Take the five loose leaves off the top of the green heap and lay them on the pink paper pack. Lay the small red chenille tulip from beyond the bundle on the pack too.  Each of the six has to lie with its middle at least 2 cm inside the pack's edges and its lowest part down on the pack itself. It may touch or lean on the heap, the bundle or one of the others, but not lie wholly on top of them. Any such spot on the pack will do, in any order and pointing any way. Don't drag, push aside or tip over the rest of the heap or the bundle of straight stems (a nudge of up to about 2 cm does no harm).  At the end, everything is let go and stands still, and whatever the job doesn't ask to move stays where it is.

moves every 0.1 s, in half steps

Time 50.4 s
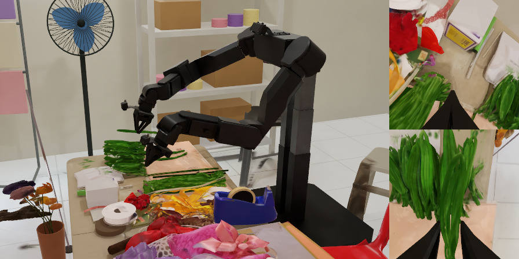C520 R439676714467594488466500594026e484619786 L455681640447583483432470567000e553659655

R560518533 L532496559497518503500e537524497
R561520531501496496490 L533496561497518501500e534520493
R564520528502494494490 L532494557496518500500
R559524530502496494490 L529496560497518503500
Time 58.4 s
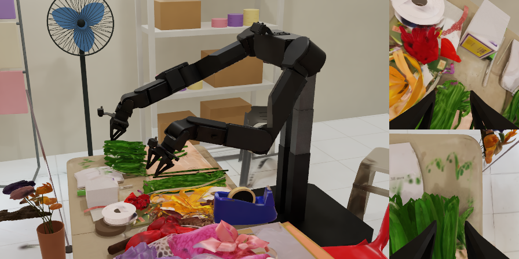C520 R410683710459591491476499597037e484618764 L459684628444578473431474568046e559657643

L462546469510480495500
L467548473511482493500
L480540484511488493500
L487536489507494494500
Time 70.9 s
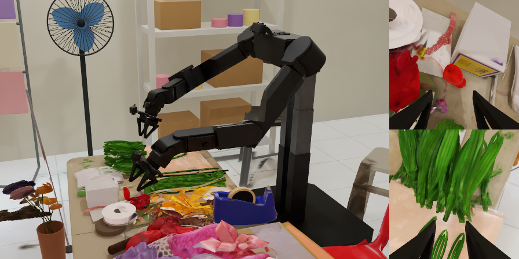C520 R443682714467590471439503579039e490628796 L444694623436573476442475578054e550650643

R473490439496486505500
R463484427495488507500
R478482437495492507500e490498447
R482486438496490505500e493498449
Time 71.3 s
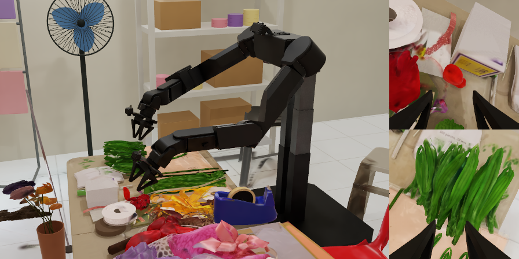C520 R438680703466587466431502573039e488627788 L444694623436573476442475578054e550650643

R475486433494488504500
R466482426493490506500
R471472438493492506500
R470482442495492507500
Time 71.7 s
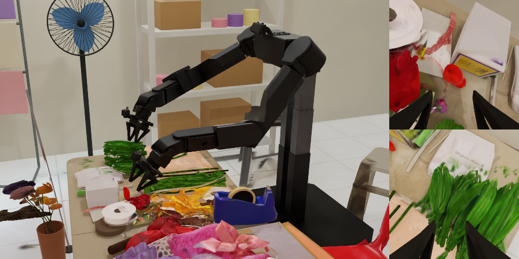C520 R434678691466585459425502567039e486625778 L444694623436573476442475578054e550650643

R468494441495490507500
R464494440498492506500
R474492444498492506500
R482494468
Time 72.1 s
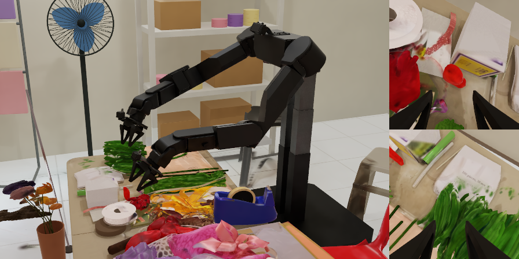C520 R429678682466582454421501562039e485623769 L444694623436573476442475578054e550650643

R484508486
R482512485
R483512481
R488504474
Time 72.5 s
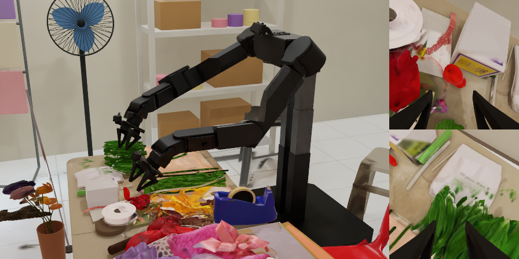C520 R426682680466582455422501562039e486622764 L444694623436573476442475578054e550650643

R491502478
R488502485
R488502485
R489500483
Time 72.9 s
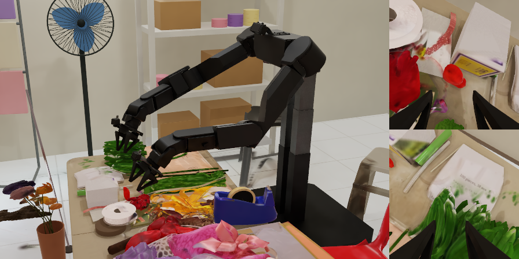C520 R425684679466583455422501562039e486621759 L444694623436573476442475578054e550650643

R492498480
R495494483
R495490490
R497488490
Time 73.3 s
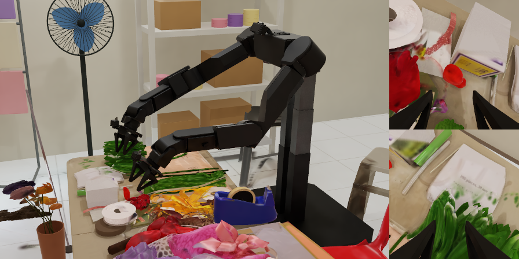C520 R424685678466583456422501563039e487621757 L444694623436573476442475578054e550650643

R498488489
R498488489
R498488489
R500490489
R503494491
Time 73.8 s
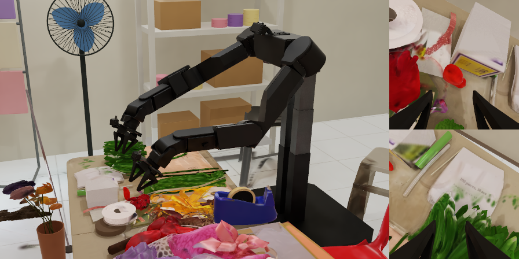C520 R424684677465582455422501562039e487620756 L444694623436573476442475578054e550650643

R503498497
hold
hold
R497508497 L491508497499504502500
R495516492 L484516492497508503500
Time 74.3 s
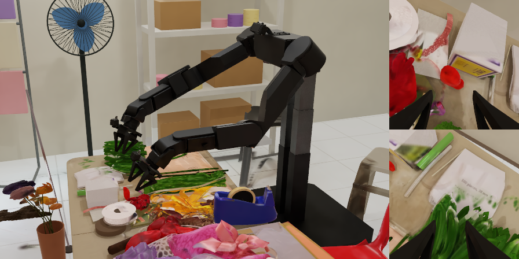C520 R424684676465582455421501561039e487620755 L443694623434571477445475580054e550650643

R493520491 L483524487496508500500
R494518493 L487528489497508501500
R491512501 L488530491
R490510505 L490530492
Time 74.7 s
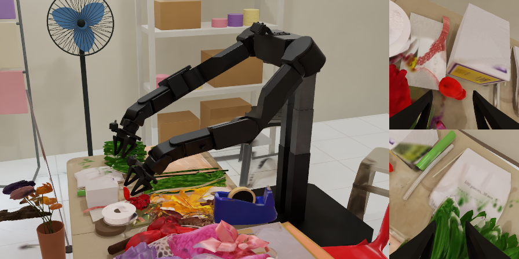C520 R423687674466582455421501561039e488619749 L439698621431569479449475582054e546645642

R494504504500504500468 L491524497
R497502503500504500468 L492518497
R498494499500500500481 L498516495
R499488497501500498481 L500516496
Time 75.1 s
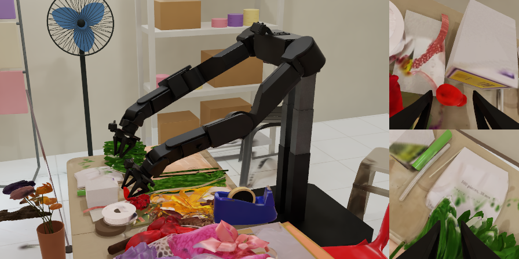C520 R422687674465583456422500563027e488618748 L437700620431570479449475582054e542641643

R494476498500500500481 L501510496
R492468497 L502504501
R496472494
R493476502
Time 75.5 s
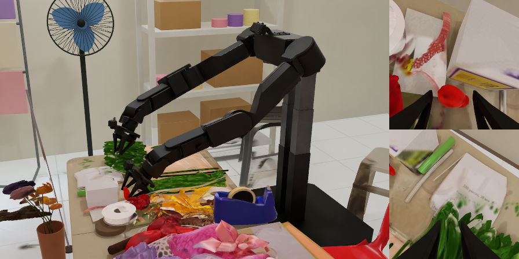C520 R422683673465583456421499561027e488617749 L437701620432570479449475582054e541640643

R493480508
R495478509
R496478505
R497476503
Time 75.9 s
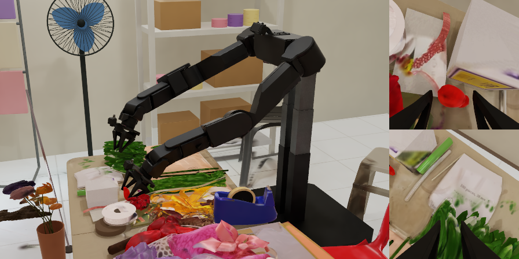C520 R422681674465583457421498562027e487616751 L437701620432570479449475582054e541640643

R497478501
R497482501
R495488502
R494492504
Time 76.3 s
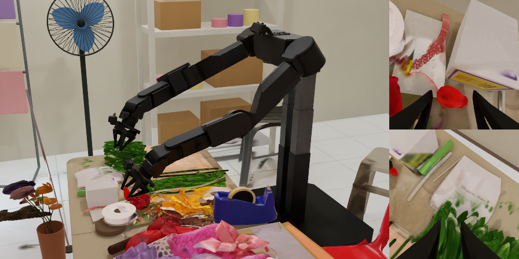C520 R422679673465583457421498561027e486616752 L436701620431570479449475582054e541640643

R494492504
R494492504
R494492504
R496494505
R497496503
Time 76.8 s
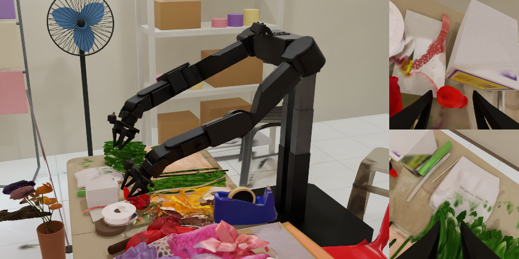C520 R422678674464583456421499562027e486616753 L436701620431570479449475582054e541640643

hold
hold
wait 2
R525502507501502496490 L503504497
R547504517504504495490 L506508496
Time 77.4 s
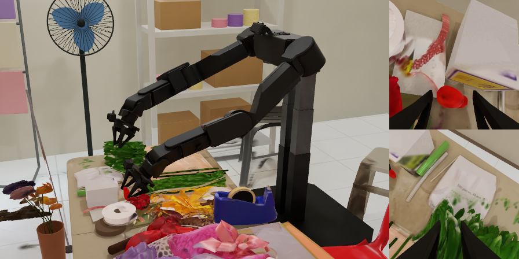C520 R422676676463583458424499565027e486617756 L436701620431570479449475582054e541640643

R570510519502500494490 L503506497500500500467
R588528522505500491490 L504506500500500500467
R592522517505498493490 L505506498498500499480
R561508501 L504508500498500499490
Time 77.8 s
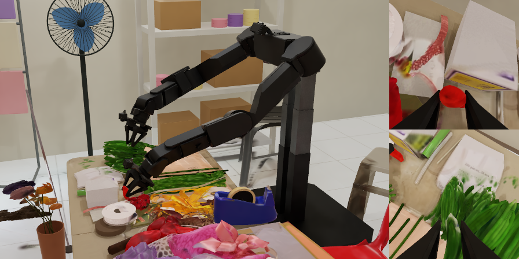C520 R434678681466586462427501568027e486623767 L436700620431569479450475582032e541640643

R557508506503496499490 L507510498501500498490
R566516522508504496490 L507510498501500498490
R583524528508500495490 L507510498
R564524517506496496490e516538525 L507510498
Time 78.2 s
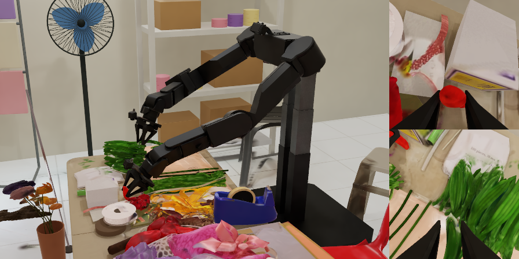C520 R445678684467588466429501570027e488628773 L436701620431569479449475582032e541641643

R561524514506498496490e518538520 L505506498
R569528521505504493490 L503502497
R578528524507502494490 L501502496
R557524519506500496490 L501500496
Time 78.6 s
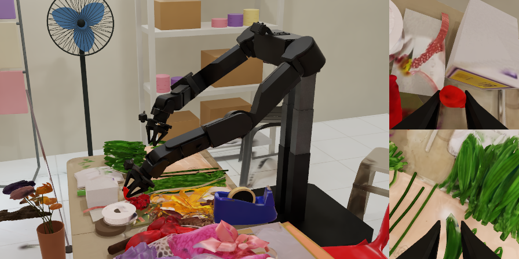C520 R456680688470590469431502573027e490634776 L437701620431569479449475582032e541641643

R554534516506500496490 L501496496
R560548522511502493490 L501492496
R575562528512502490490 L499488497
R554548520508500495490 L497488501
